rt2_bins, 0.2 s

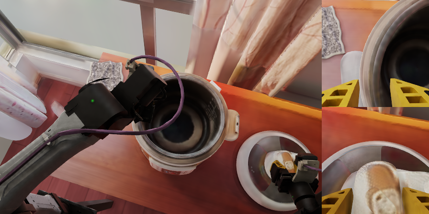R 357 -352 99, 78 18 -59, 26 -97 4, 48. L 360 121 258, 50 5 -87, 7 -100 -1, 29. Camera 155 -6 833, 33 11 -94, 31 -95 0

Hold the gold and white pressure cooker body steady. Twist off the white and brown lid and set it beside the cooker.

0 129 128 129 128 128 128 240 128 128 128 128 128 128 178
